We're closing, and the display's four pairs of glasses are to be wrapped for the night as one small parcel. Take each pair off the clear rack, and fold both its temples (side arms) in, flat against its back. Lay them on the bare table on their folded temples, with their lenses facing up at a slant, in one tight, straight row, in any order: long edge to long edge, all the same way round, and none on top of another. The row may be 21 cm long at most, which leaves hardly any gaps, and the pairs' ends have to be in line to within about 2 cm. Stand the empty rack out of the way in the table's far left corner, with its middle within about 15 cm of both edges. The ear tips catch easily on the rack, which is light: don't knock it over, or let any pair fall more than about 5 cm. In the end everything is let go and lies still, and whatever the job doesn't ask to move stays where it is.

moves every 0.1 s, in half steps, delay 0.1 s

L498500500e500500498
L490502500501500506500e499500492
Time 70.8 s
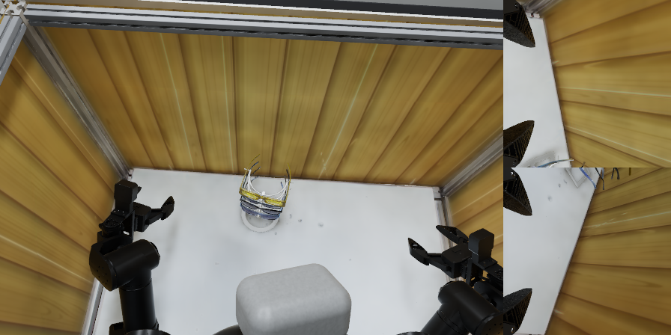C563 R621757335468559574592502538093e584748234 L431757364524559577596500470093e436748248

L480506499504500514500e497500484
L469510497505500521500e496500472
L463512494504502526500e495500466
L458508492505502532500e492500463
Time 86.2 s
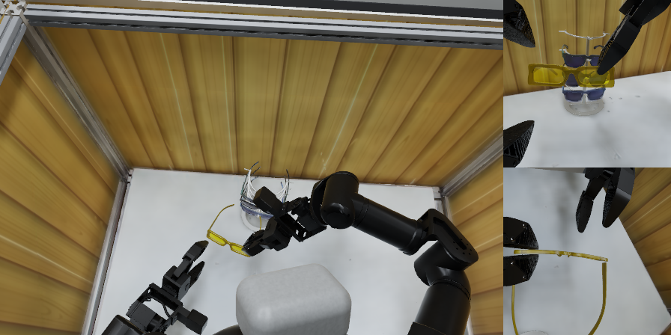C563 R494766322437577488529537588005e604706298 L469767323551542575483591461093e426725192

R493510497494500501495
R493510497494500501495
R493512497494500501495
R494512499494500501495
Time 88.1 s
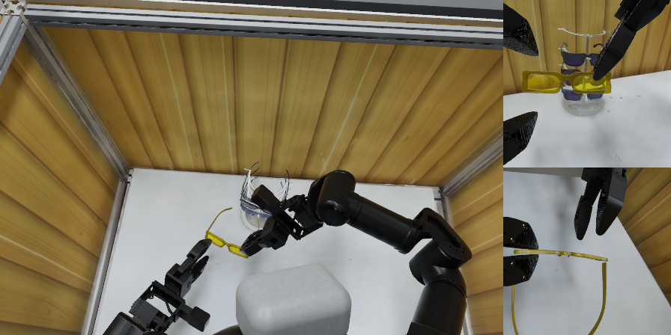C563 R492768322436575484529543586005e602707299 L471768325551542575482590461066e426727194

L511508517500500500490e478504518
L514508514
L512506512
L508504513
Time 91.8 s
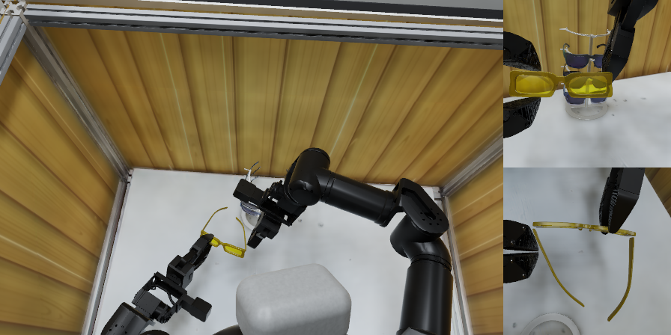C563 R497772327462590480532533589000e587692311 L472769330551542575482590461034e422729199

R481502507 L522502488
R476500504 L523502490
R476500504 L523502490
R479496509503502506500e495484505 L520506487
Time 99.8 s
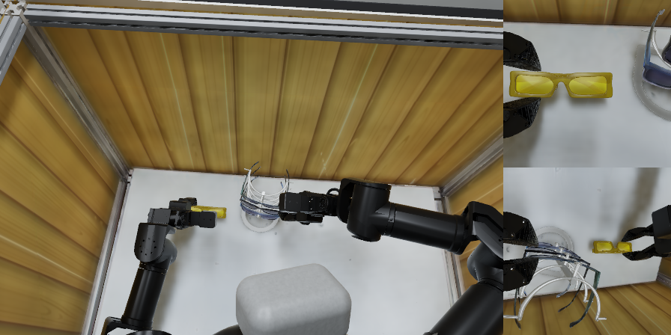C563 R521763352452583528506471596014e620681294 L452801364519590540494542409034e427745252

R505502503502500498500 L499504508496498501490
R505502503504498497500 L497506509494498501490
R505504503 L499504508
R502504502502498500500 L497504509496498501490
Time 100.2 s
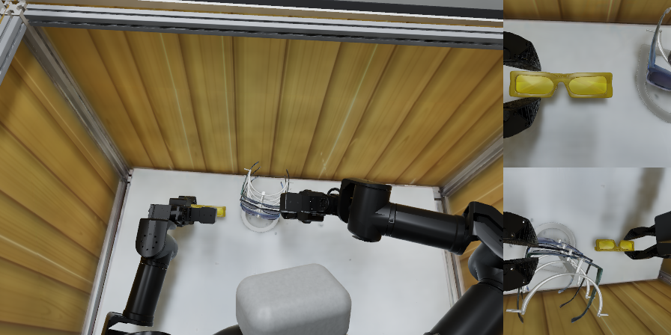C563 R522763353453583530505469595014e620681294 L452802366518591538494539408034e427745255

R502502502 L499504504
R504502501
hold
hold
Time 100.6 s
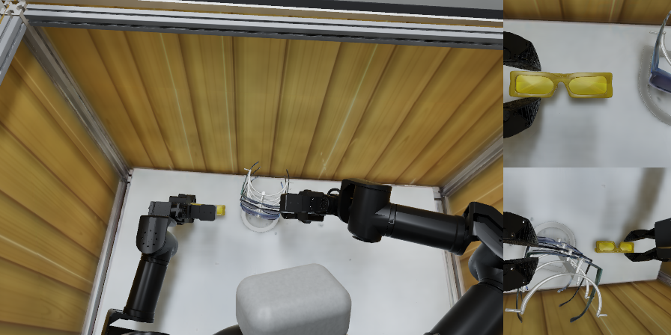C563 R522763354453583530505468595014e620681294 L451803366518591536495538408034e428745257

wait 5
R494510503 L500508502
R489518506 L501516504498498500490
R485524504 L501518506
R490516502 L503510506
R492514501 L501512506
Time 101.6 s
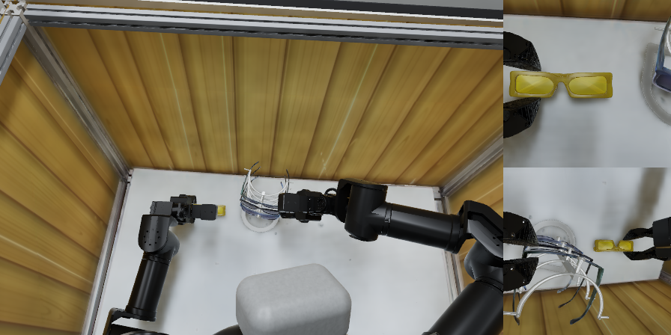C563 R521766355453583531505468595014e618682295 L451805367517592535496536407034e429745258

R492512503 L501516506498502500490
R490516502 L501518506
R492510501 L501510506
R492510499 L503504506
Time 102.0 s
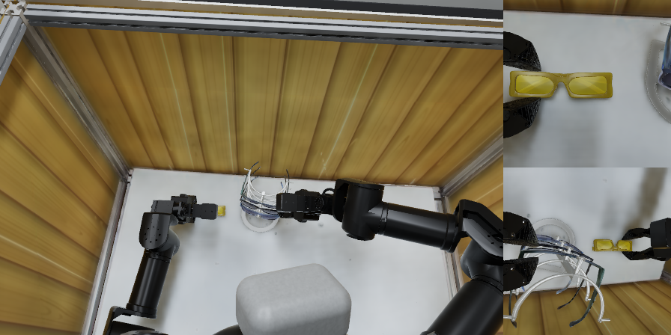C563 R520768356453583531505468595014e617683296 L451808368517592534495535407034e429745260

R492512501 L503500506
R490514502 L503500508
R492512501 L503500506
R494506499502498500486 L503500504500500500514
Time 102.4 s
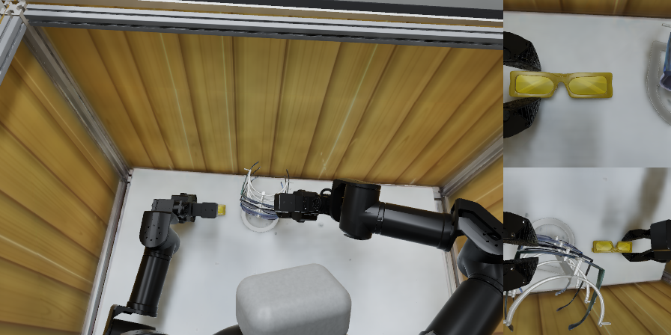C563 R519770357453583531505468595014e616684297 L451809369517592534495535407034e430744261

R498504498502498500486 L502500502500500500510
R495502495500500500491 L500500502500500500507
R497502494
R497502496
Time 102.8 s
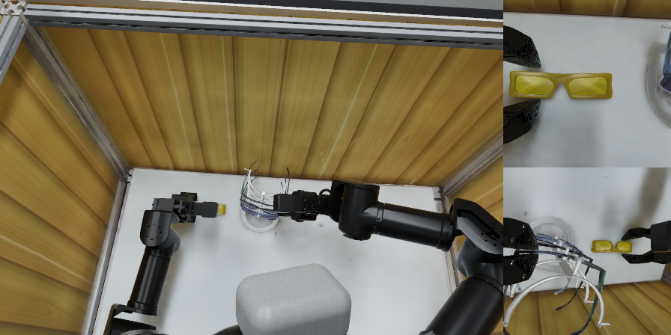C563 R519770357453583531505467594004e616684297 L452809369517592534495535407043e430744261

R497502496
R497502496
R497494494 L499492496
R497488494 L497482492
R497482496 L494476491e482496491
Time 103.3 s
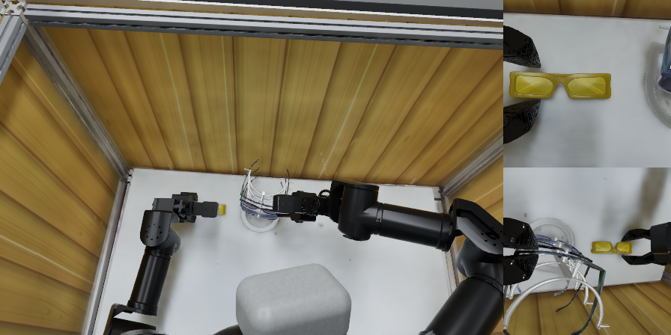C563 R518770356454583531505468594004e616684297 L452807369517592534495535407043e429744261

R498476502 L490478489
R501480504 L495488493
R503488506 L497498494
R503494506 L497502496
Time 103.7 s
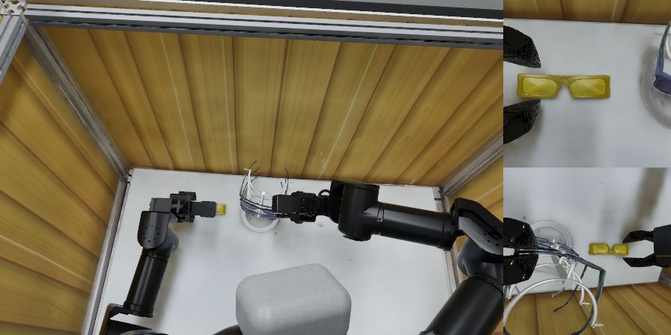C563 R518768355453583530504468595004e616683297 L451804368517592534495536407043e427744260

R503496506 L497502496
R503494506 L497502496
R501496506 L497502496
R501498504
hold
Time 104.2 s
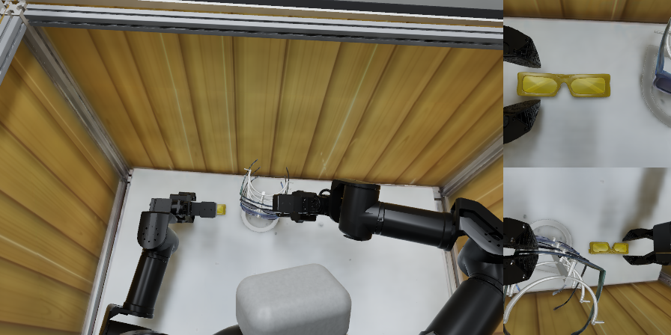C563 R518767355453583531505467594004e616683297 L451804368517592534495535407043e427744259

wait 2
R499494492492502503497 L501494492504502497500
R497488484487504506497 L503486481508504497500
R497482484485504506497 L502482475508504499500
R499484484483504507497 L504482475508504499500
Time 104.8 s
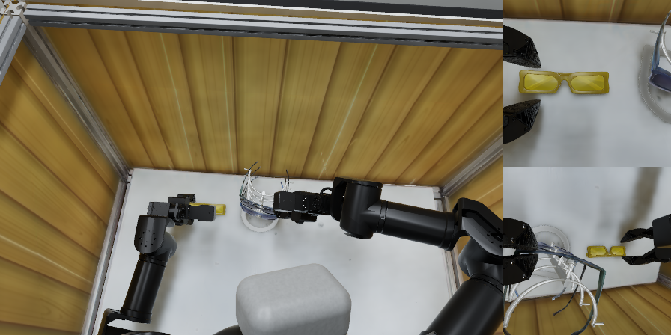C563 R517766353452583526507474596004e617683297 L451802365519591537494538408043e426744256

R501490492488504504497 L504488485506502499500
R499494492494502501497 L501490484506502499506
R494494485494500501497 L505484483510504498506
R489494482 L504482477510506498505
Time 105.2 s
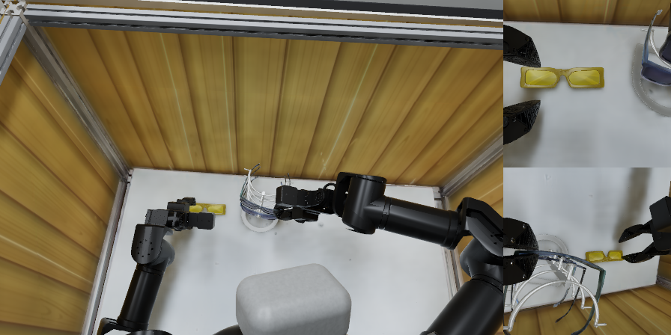C563 R517764351450584521510481598004e617682297 L452799362520589541493543410045e424744250

R487494480494500501497 L504484475508504499500
R486496478492500501497 L504482477508504499500
R489494483 L505486481508504499500
R491496483 L503486481508504499500
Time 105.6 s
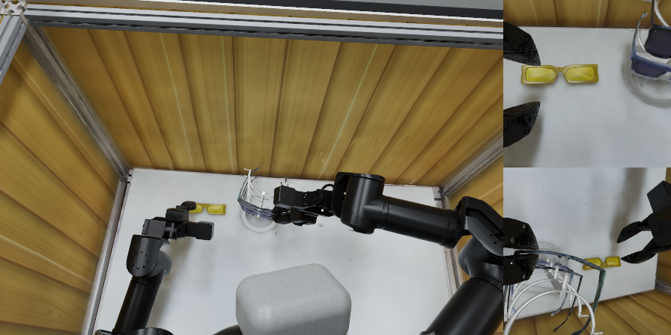C563 R516763347450585518510486598004e616682297 L453796357523586545491548413048e422744243

R489498480498500500497 L505484479510504496500
R486498478 L506482477510504496500
R486498478498502502497 L506484475510504498500
R486498476 L508482476510506498500
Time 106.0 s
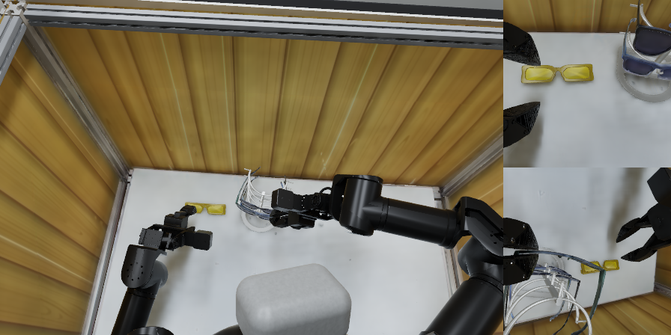C563 R514763344449585517511486598004e616682297 L454793353526583550490554416048e420743236

R488500476 L506482477510506498500
R488500478498500500497 L504482477510504498500
R491500483 L503490483506502499500
R489500483496500501497 L505490483506504499505
